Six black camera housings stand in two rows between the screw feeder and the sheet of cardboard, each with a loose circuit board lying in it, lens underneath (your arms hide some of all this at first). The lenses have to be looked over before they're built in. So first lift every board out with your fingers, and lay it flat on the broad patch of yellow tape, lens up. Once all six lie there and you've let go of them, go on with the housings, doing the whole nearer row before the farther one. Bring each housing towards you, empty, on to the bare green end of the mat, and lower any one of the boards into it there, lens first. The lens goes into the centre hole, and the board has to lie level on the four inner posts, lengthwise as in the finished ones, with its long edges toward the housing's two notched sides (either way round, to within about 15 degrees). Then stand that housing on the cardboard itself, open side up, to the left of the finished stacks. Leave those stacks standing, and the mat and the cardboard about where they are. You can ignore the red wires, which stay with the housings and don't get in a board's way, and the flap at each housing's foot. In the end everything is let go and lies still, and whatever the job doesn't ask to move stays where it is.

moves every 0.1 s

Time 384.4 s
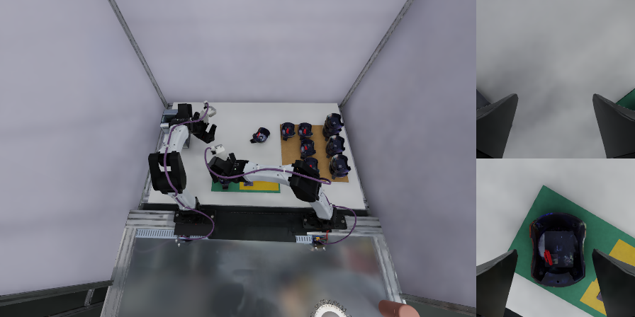C562 R471721349464573558588505548087 L452706397547572552575499434086

hold
R501506499499499499500
R502512498498499498500
R503520498498499496500
R503526498497499495500
R503529498497499495500
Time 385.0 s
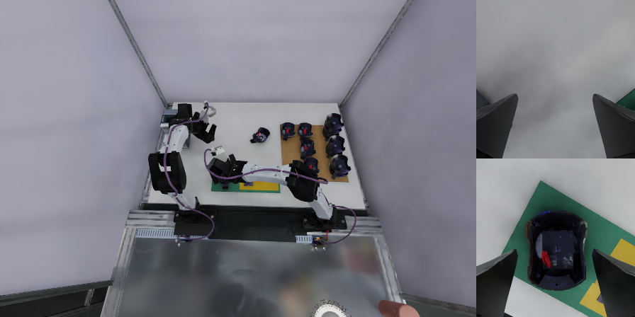C562 R472725349467575558588503548087 L452706397547572552575499434086

R502529498497499495500
R501524499498499496500
R500519499498499497500
R499513499
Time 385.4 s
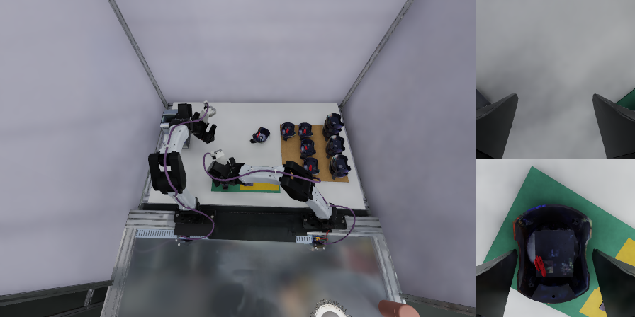C562 R473733349471578556588499548087 L452706397547572552575499434086

R497507500
R497502500
R496500500
R496500500
R496500500
R496500500
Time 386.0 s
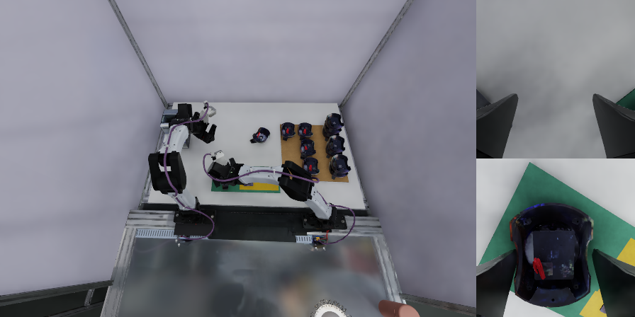C562 R473734349472578556588498548087 L452706397547572552575499434086

R496500500
R497500500
hold
hold
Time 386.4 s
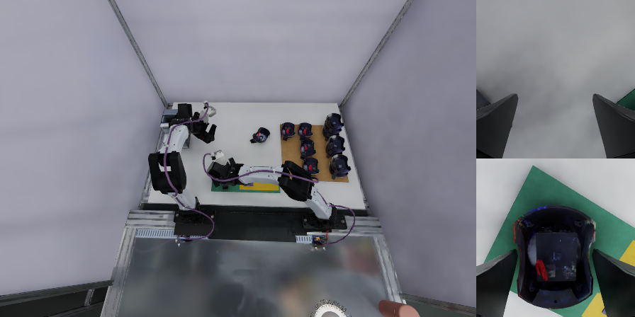C562 R472734349470577556588499548087 L452706397547572552575499434086

hold
hold
hold
hold
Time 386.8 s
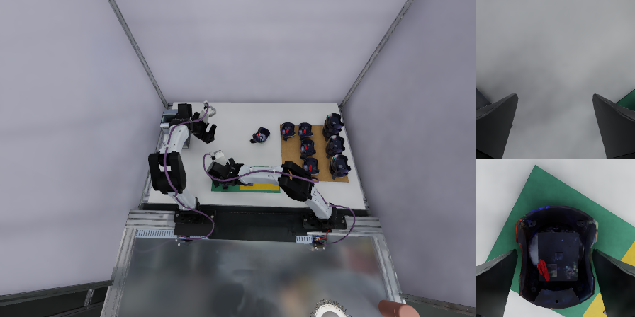C562 R472734349470578555588500548087 L452706397546572552575499434086

R501500500500500499477
R502501501500500499477
R501500500500500499483
R501500500500501499490
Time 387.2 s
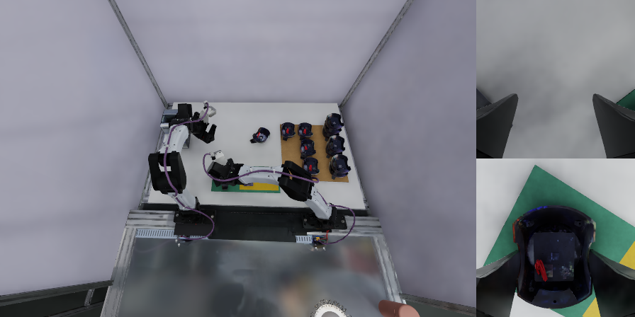C562 R472734349470578555588500548075 L452706397546572552575499434086

R501500500500501499490
R501500500500501499490
hold
hold
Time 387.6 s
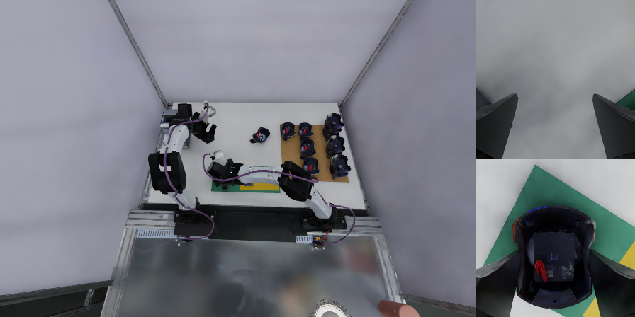C562 R472734349470578555588499548076 L452706397546572552575499434086

R503493500500500498490
R505486499499500498490
R506469499
R506454499499500498490
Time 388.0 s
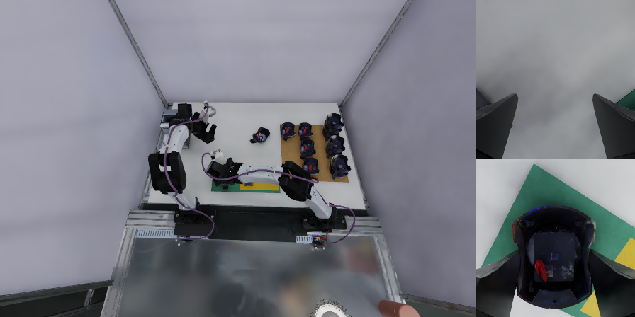C562 R472732348472579554588498548076 L452706397546572552575499434086

R507439502500501500490
R509429505501502502490
R533442515501506503490
R556455524502509504490
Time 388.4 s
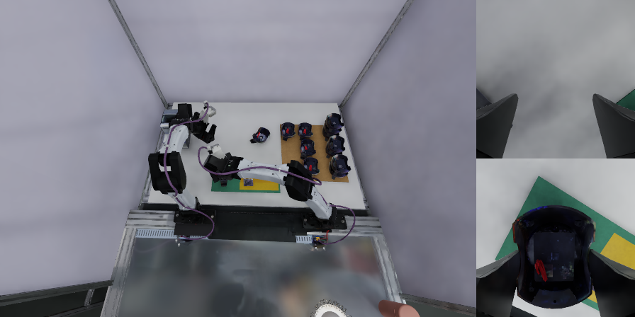C562 R474720350473579555588497547076 L452706397546572552575499434086

R578467534502512504490
R587477541502514504490
R581482542503514505490 L508501503
R575486538503512505490 L516501506501498500500
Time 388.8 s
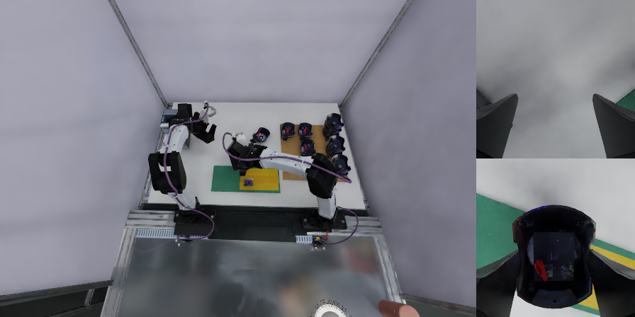C562 R501716362484580558595496532076 L452707397546572552576499434086

R572488535503511505490 L537504510
R573489535503510505490 L556506515
R574488536503510505490 L574510517
R575488536504510505490 L579514519500497499500
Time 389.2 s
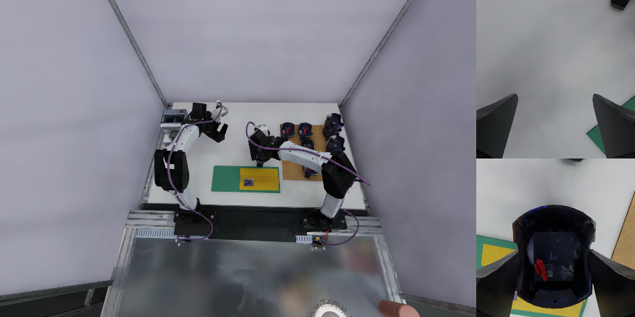C562 R525717374493580559598496517076 L469708400547573550574500432086

R574489535504509505490 L579513522500495499500
R574491533504509504490 L579510523501494499500
R571491533504508504490 L579509524501494499500
R569491533505508503490 L580509522501494499500
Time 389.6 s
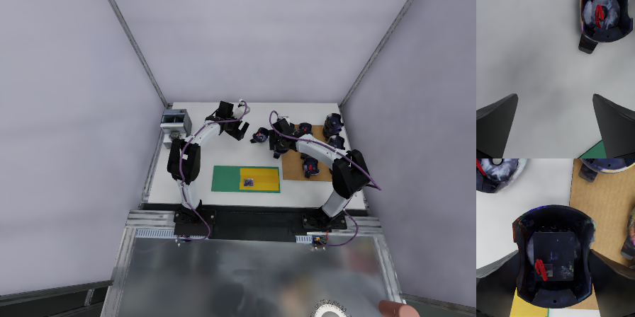C562 R549717385501580560600498502076 L494712405546573550573500432086

R555499528506506503490 L578510520501494499500
R543507523508504503490 L577511519501494499500
R522520513508500503490 L564515516501495499500
R509528507507498503490 L553520513500495499500
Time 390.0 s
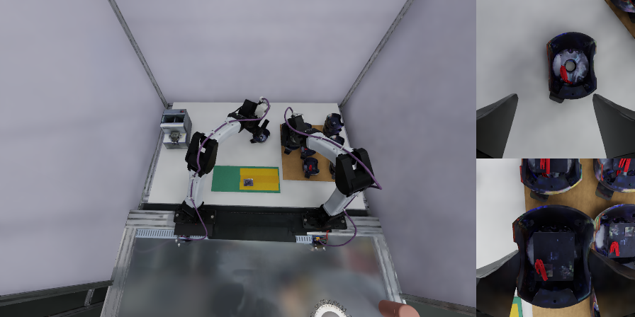C562 R563721391505579561600498494076 L518715411547572551573501432086

R500527504506497503490 L534524506499496500500
R498524504506498503490 L523522504499496500500
R499518504505498503490 L514516503499497500500
R500513502504499502490 L513509503
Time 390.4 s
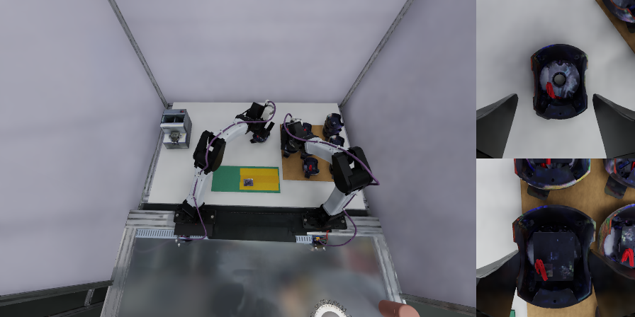C562 R563729391503578563600499496076 L523721412545574550575500434086

R500507502503499502490 L512503503
R501503502503499502490 L510502501
R501503500 L510503500
R502504499 L509503500
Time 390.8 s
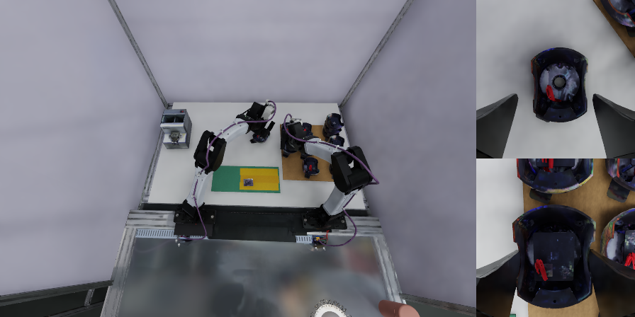C562 R563729392502577564600500496076 L524721413545574551575500434086

R502509498500499500490 L509503500
R502514498498499500490 L508503500
R502515498 L506502501
R502513499 L502500501
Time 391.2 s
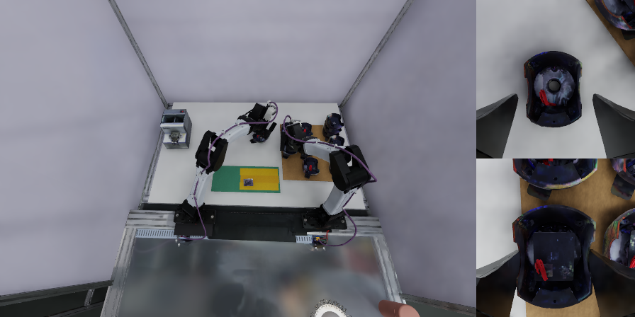C562 R563732391503578562600500496076 L526723412545573551575500434086

R502507500 L500498502
R502503501 L499498502
R502502500 L499498501
R503503499
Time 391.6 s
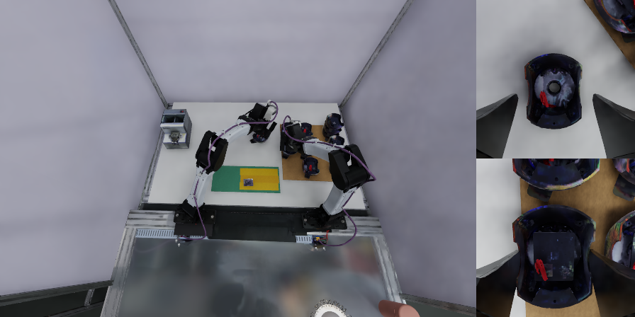C562 R563733392502578563600500496076 L526722413545573552575500434086

R503503499
R503503499
R502502499 L498500500
hold
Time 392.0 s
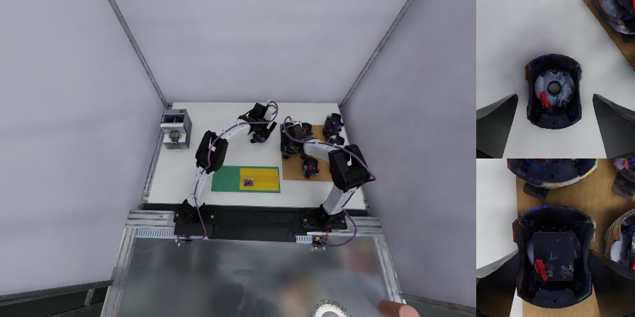C562 R564734391502578562600500496076 L526722413545573552575500434086

hold
hold
hold
hold
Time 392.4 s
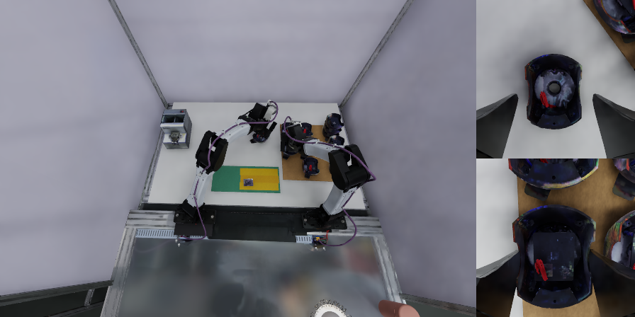C562 R563734392502578563600500497076 L526722413545573552575500434086

hold
R500499499499500499514 L500501501503500498500
R500499500499500500513 L501502503505500496500
R500499499499500500511 L499509502506500495500
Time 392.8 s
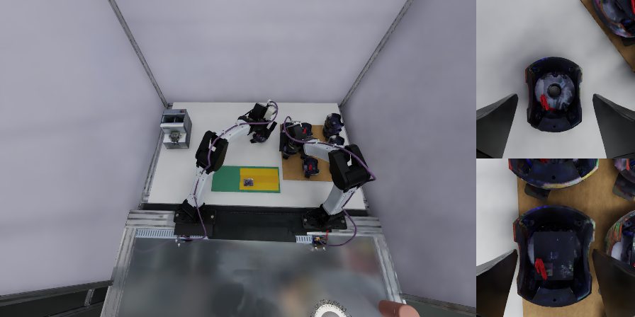C562 R563734392502578563600500497087 L527723414546571553575500434086

L496517500505500495500
L496517499503499496500
L497513501502499498500
L499505503
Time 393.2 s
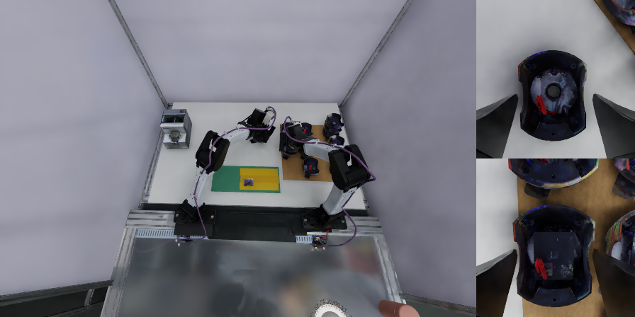C562 R563734391502578563600500497087 L526729413547570554575500434086

L498507502
L496509500
R500498502 L495510499
R499498502 L494511498
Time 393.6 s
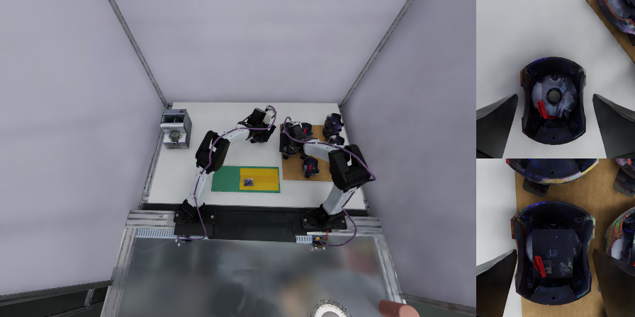C562 R564734391502579561600500497087 L527728414548568555575500434086

R499497503 L494512497
R499497503 L494512497
R499498503 L494510497
R500499502 L496510499498499501500
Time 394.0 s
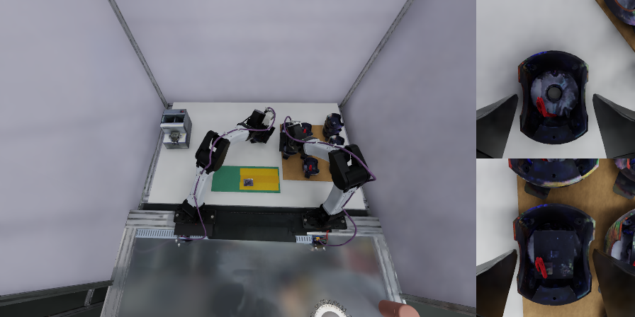C562 R563733391502578562600500497087 L526731413547569555576500434086

L498510501498500501500
L500511501
L501514500497500501500
L502511500
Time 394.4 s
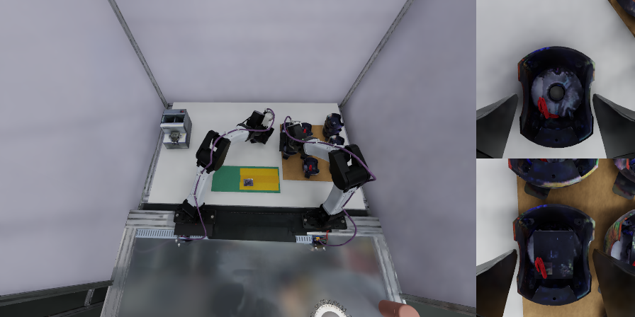C562 R563733391502578562600500497087 L525734413546571554576500435086

L502507500
L503502501
L503499501
L503498502
L503499502
L503499502
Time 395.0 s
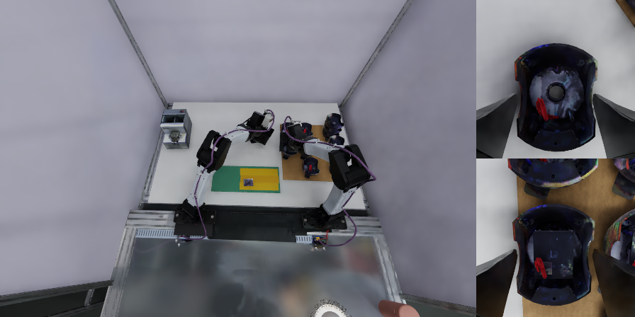C562 R564733391502578562600500497087 L525736412546572553576499435086

L503498502
L503497502
L503496502
L503494502
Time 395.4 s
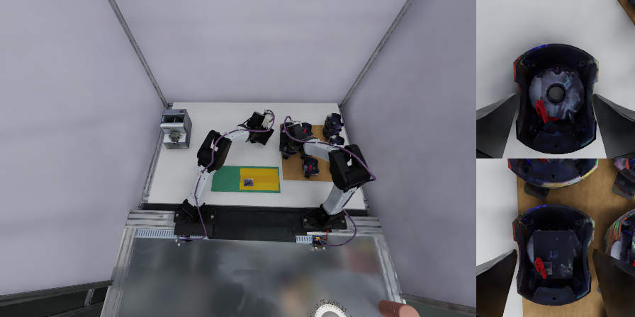C562 R564733391502578562600500497087 L525736413546572553576499435086

L502496501
L502497500
hold
hold
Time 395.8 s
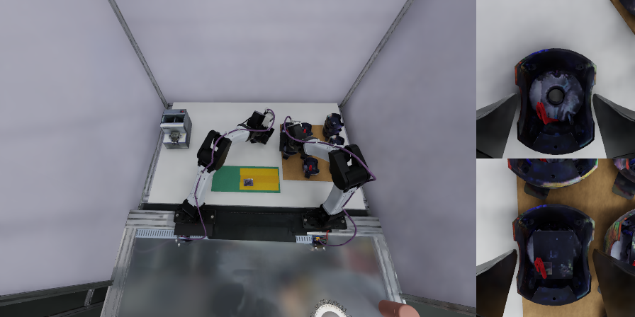C562 R564733391502578562600500497087 L526735413546571553576499435086

hold
hold
hold
L499501499500500501477
L499501499500500501477
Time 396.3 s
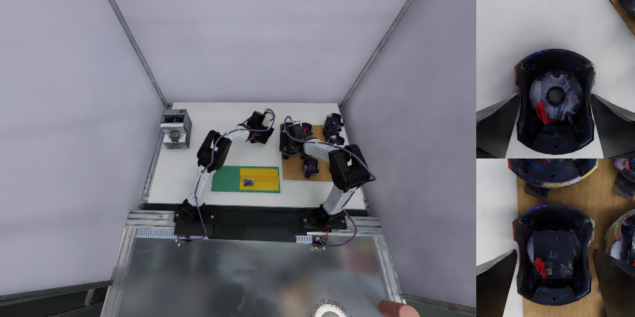C562 R564733391502578562600500497087 L526735413547571553576499435078

L499501499500500501483
L499501499500500501489
L499501499500500501489
L499501499500500501489
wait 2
L498494498499500501490
L497487496498500502490
L497470496
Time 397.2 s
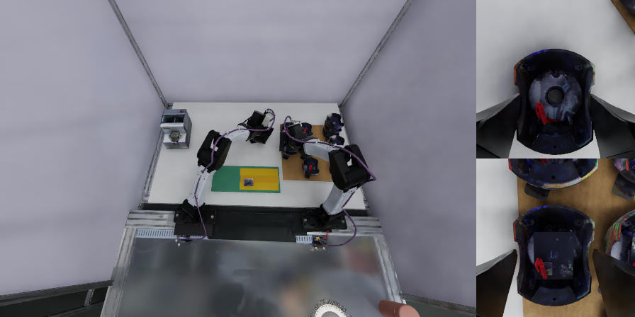C562 R563733391502578562600500497087 L525735413546572552576499435075

L497453497
R500492499502500500500 L495436497502497500490
R500483498504500501500 L494421497505494497490
R500469497506500502500 L481429484507486496490
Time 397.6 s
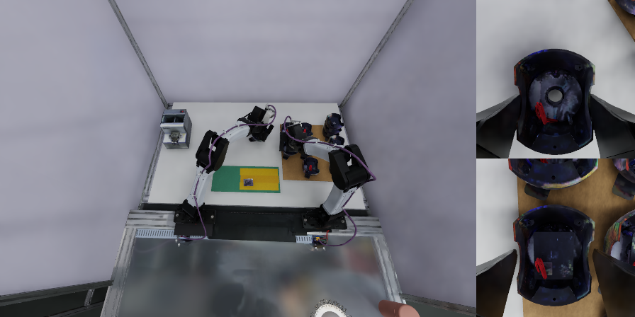C562 R563733392502578562600501497087 L523726411542576550577499437075

R500455496507500502500 L470442472509479495490
R494445490507494502500 L455464454507472497490
R489444484504488501500 L449484441505468498490
R476458472502475499488 L447492439505465498490
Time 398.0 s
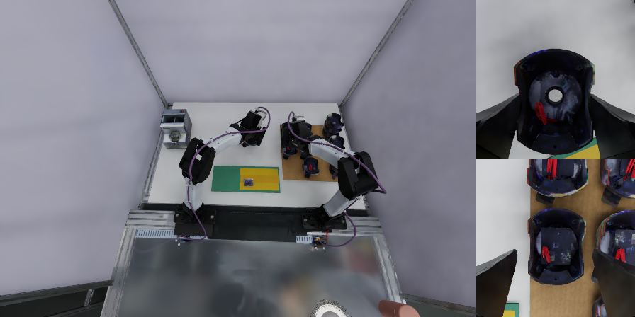C562 R563720391497573568600504501086 L510718395529575559589501455075

R466472461500465498488 L445493440506463497490
R457486449498457496483 L442491442507461497490
R454496440496453495491 L440491442508460497490
R456502437495452493485 L437494440507460499490
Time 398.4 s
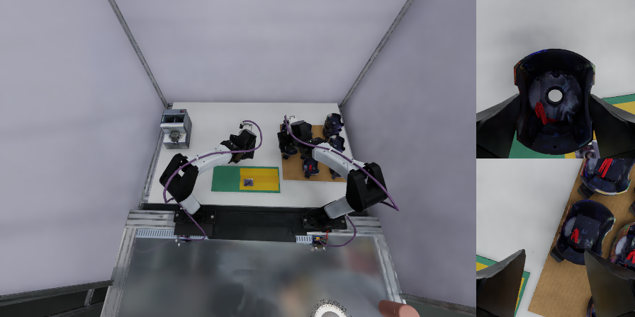C562 R551712381474572565593502536067 L495717374509573567599502485075

R459503437495452493490 L434500436505460500490
R460502437495452493485 L437503439504462500490
R461502437496452494491 L440505444504464500490
R462501438496454494486 L451514457505471499490
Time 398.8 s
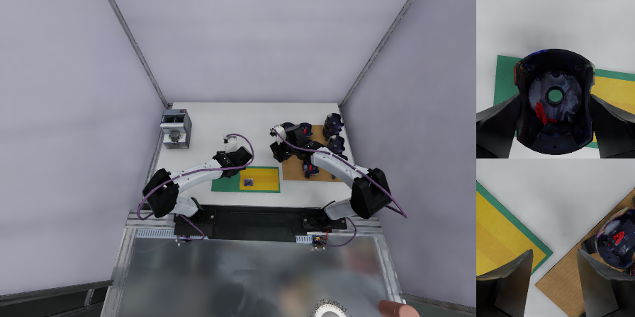C562 R539711368453575547570498572050 L483716356491572569599499515075

R463499441497455495491 L460523468505476498490
R467504448498464496491 L470532482506483498490
R469506455500473498500 L480534492506489497490
R476508466500483500500 L487528499507493497490
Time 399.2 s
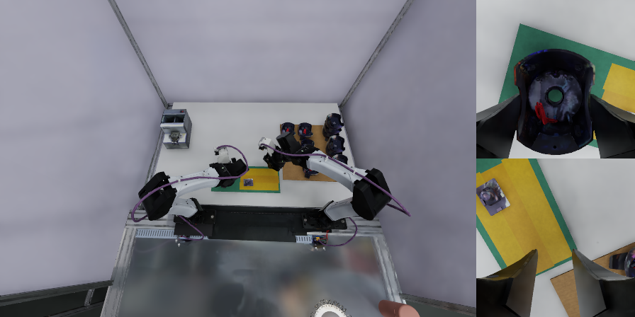C562 R529713355444577529543497590041 L475726348482573566596497529075

R483512472499490500500 L493520503508496497490
R492514478499495500500 L495512504507497498490
R496513482498497500500 L494509503506497500490
R498509486 L493506502505498502490
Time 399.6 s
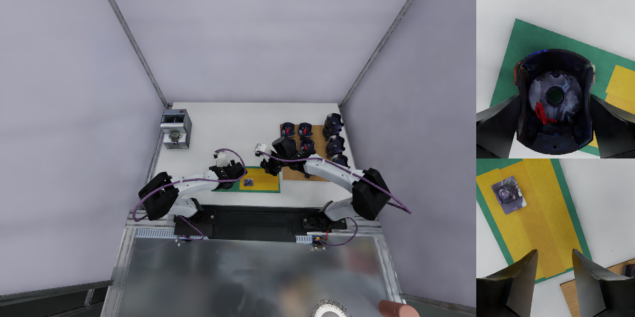C562 R526716351443578526537497593040 L475729349484572568595492530075

R499505490 L492504502505498503490
R499504490 L490504501504498504490
R500504490 L490505501503498504490
R500505490 L489508500502498506490
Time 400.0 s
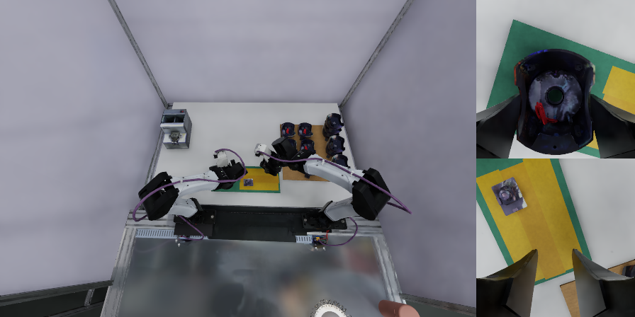C562 R526716351442577526537497593040 L476729349485571569595491530075

R501505489 L489511500501498507490
R501504490 L490513500500498508490
R501501493 L493512500499499508490
R500497498 L494509501500499506490
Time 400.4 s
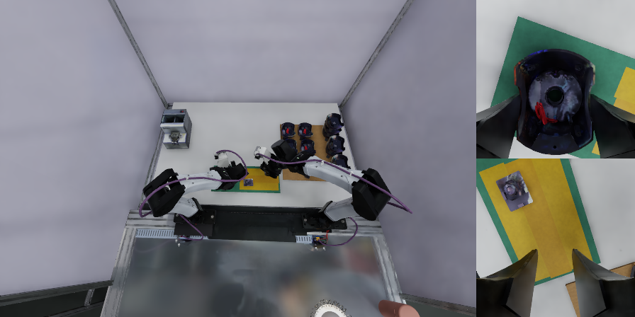C562 R526718348443578524537498593040 L474733349480572567595498531075

R500496500 L495505501501499505490
R500498500 L497500503502499503490
L497499503503499502490
L497499503503499502490
L497499503503499502490
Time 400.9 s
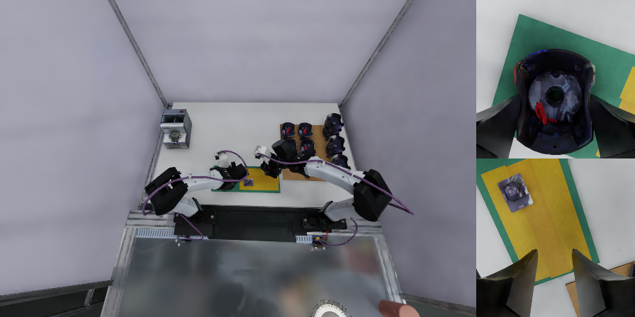C562 R526717348442578525537498593040 L474734348479572566595500531075

L497499503503499502490
L498499502
L498499501
hold
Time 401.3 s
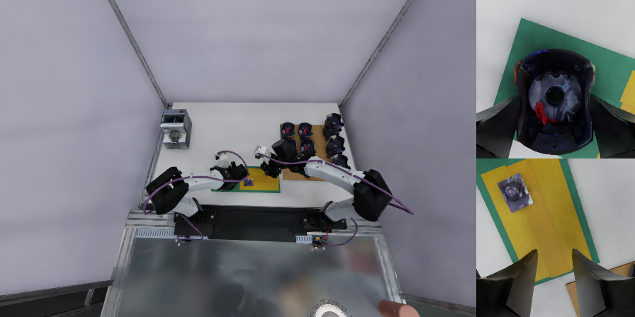C562 R526717348442578525537498593040 L473734349477570568595500532075

hold
hold
hold
hold
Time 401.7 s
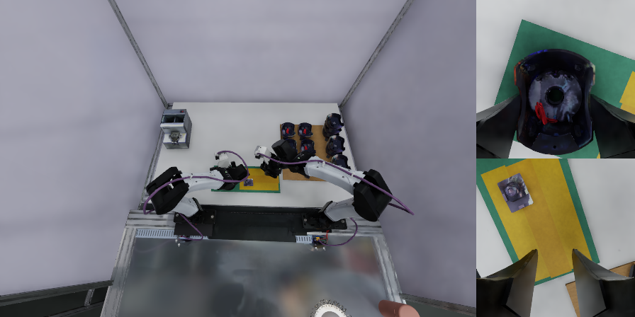C562 R526717348442578525537498593040 L473734349477570568595500532075

L499500499499500500514
L499500499499500500513
L499500499499500500511
hold
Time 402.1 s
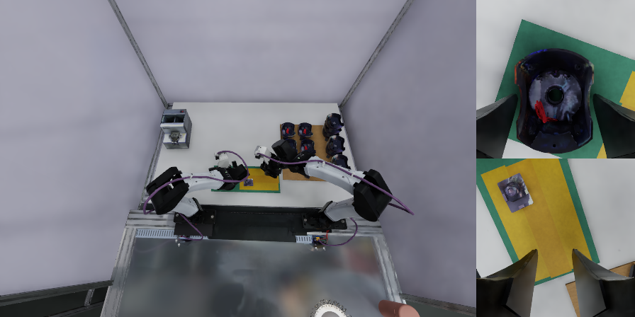C562 R526717348442578525537498593040 L473734349477570568595500532087

hold
hold
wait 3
L500494499501501497500
L501488499504501493500
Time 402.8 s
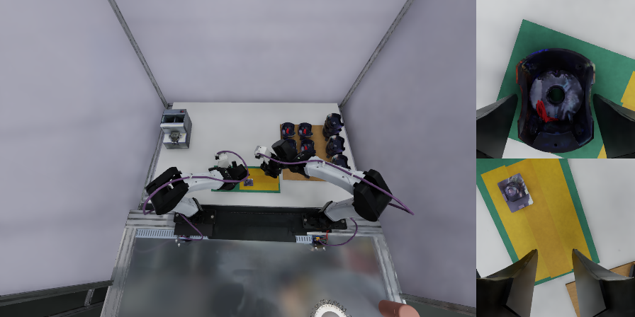C562 R526717348442578525537498593040 L473733349477569568595499532087

L499479498506501489500
L496475496508501487500
R493502499500498499500 L495466496505501491500
R485503497500496499500 L496460495502502495500
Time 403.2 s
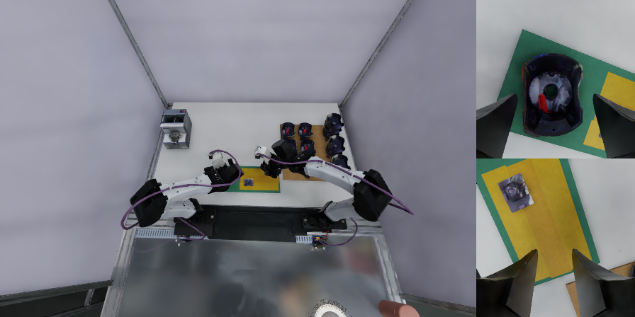C562 R526717348442578524536498593040 L473724349487565575594483531087

R469507493500492499500 L479466498
R455508492500489499500 L466471502499503499500
R443506493501487500500 L455483503499503500500
R437503494502486501500 L455494501498504501500
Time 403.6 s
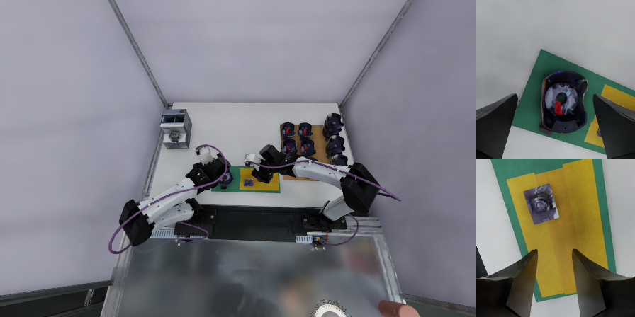C562 R515723342443581513523501597040 L462712351487562577591476535087

R447506499502490501500 L468507496495507505500
R460510502501493500500 L480512496494508505500
R477511506500497499500 L492510497495508504500
R487510508500499499500 L497508498496507503500
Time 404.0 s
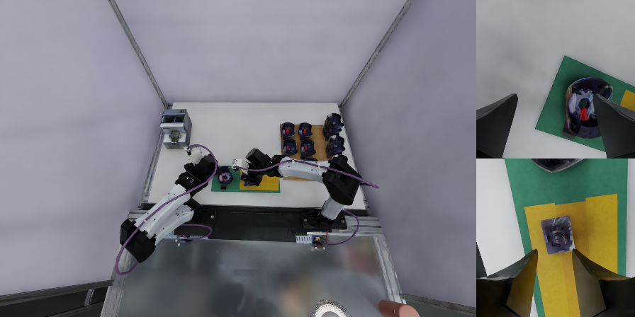C562 R505728339445583507516502599040 L453713350485564575592480535087

R490505508 L501505499498506501500
R491501507501500501500 L503504500499505501500
R491498508 L504505500499504500500
R491496507 L504505501498504500500
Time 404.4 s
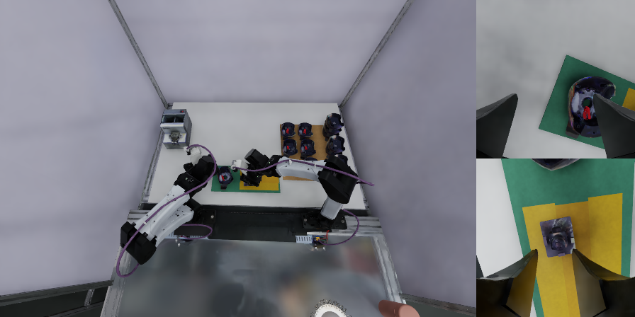C562 R505730339447584506516503599040 L452713349486564575593481533087

R491495508 L505505501498504500500
R491494507502500502500 L505505501499503500500
R491494507502500502500 L504504501
R492495506 L504502502
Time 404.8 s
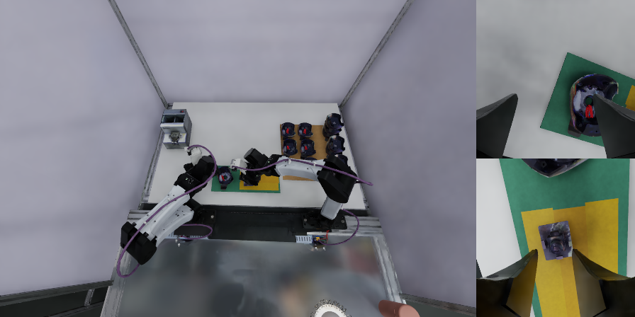C562 R503729340446584507516502599040 L453715349487565575593482532087

R496503504500500500500 L503499503
R499510502499500498500 L503497503
R500513501499500497500 L502498502
R501511501
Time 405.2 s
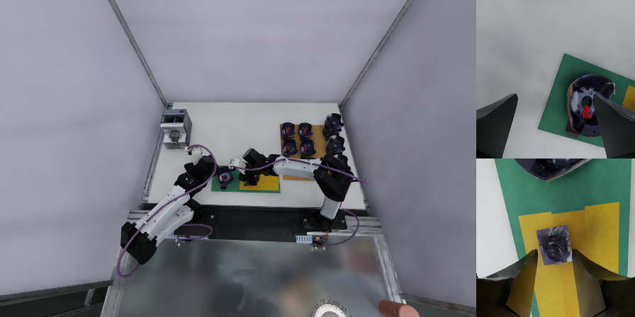C562 R502732341447585506516503599040 L453714350488565575593481531087

R500505501
hold
hold
hold
